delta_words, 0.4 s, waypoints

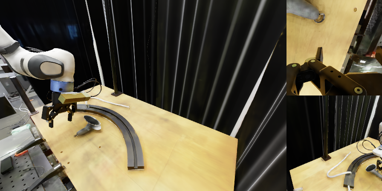R -413 383 421, -18 93 -33, -32 -37 -87, 88. Camera 480, -1 49 87, 100 3 0

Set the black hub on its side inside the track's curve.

R left 34 up 17 near 23 tipnear 14 cw 31 tipright 7 close 1
